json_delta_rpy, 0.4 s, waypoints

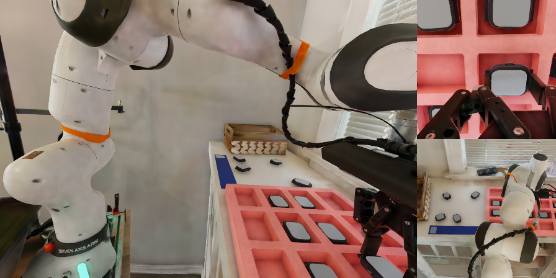R 483 -407 57, 0 0 -100, 38 93 -1, 52. Camera 150 -474 286, 39 89 -26, 92 -38 7

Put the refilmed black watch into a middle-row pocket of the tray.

{"arm": {"position": {"x": -1.9, "y": -1.0, "z": -12.1}, "rotation": {"roll": 0.1, "pitch": 0.1, "yaw": -0.1}, "grip": 0.13}}
